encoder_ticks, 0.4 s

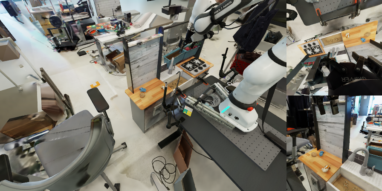R joints -3 -11 5 -145 -10 144 19, 484 2 410, 17 -11 -98, 17 98 -8, 89. Camera -109 727 884, 57 -33 -75, -50 -86 0
2018,1923,2104,398,1939,3681,2266,89

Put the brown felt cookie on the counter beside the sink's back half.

2036,1981,2146,381,1910,3773,2342,89
